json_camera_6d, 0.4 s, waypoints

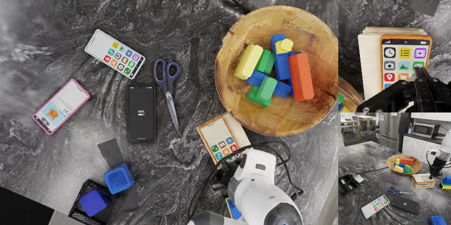R 150 140 875, -10 -13 99, -87 49 -2, 3. Camera 972, 0 1 -100
{"arm": {"position": [0.150, 0.140, 0.875], "rotation": [0.480, 0.861, 0.167, -0.872, 0.490, -0.021], "gripper": 0.003}}

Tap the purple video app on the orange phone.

{"arm": {"position": [0.158, 0.156, 0.878], "rotation": [0.472, 0.882, 0.007, -0.882, 0.472, -0.005], "gripper": 0.000}}
